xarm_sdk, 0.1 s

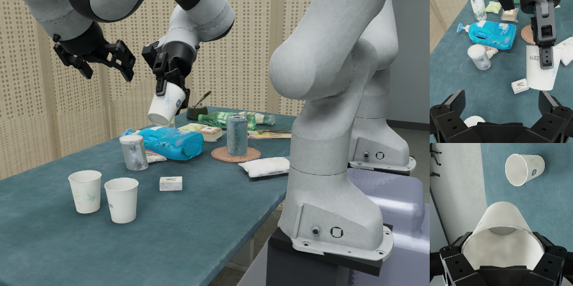R 349 265 241, -29 73 -62, -3 -65 -76, 66. L 403 388 314, 19 -70 -69, -97 -24 -2, 85. Camera -196 990 428, 48 -83 -30, -86 -50 0
right.set_servo_cartesian([348.6, 264.6, 241.5, -129.3, 12.2, 11.9])
right.set_gripper_position(655)
left.set_servo_cartesian([402.5, 388.1, 313.5, -178.4, -46.6, -77.0])
left.set_gripper_position(847)

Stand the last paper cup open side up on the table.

right.set_servo_cartesian([325.8, 280.7, 232.8, -137.9, 13.4, 6.1])
right.set_gripper_position(653)
left.set_servo_cartesian([398.1, 426.1, 324.1, -180.3, -40.4, -76.8])
left.set_gripper_position(849)
